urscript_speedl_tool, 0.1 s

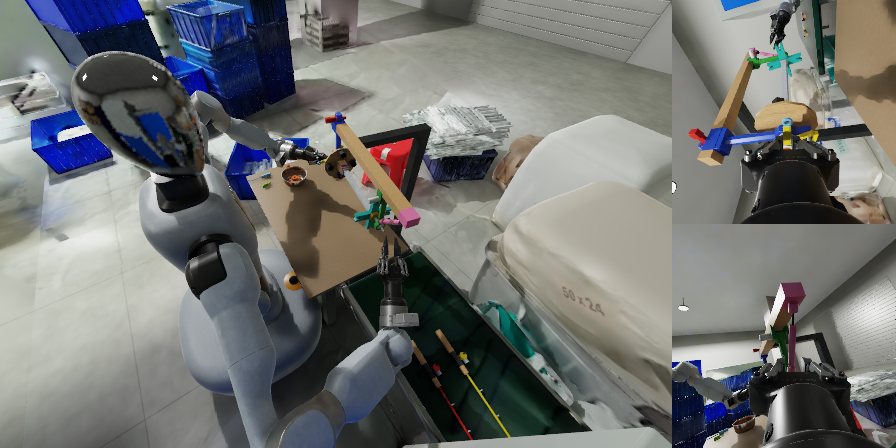R 163 636 481, 2 -37 93, 96 26 8, 28. L -31 694 965, 87 -14 -47, 20 98 8, 14. Camera 1304, 0 76 65, 100 0 0

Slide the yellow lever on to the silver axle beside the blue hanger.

speedl(in_tool([0.000, 0.000, 0.000, 0.00, 0.00, 0.00]), a=5) # right
rq_move(184) # right
speedl(in_tool([0.005, 0.001, 0.003, 0.00, 0.00, 0.00]), a=5) # left
rq_move(255) # left
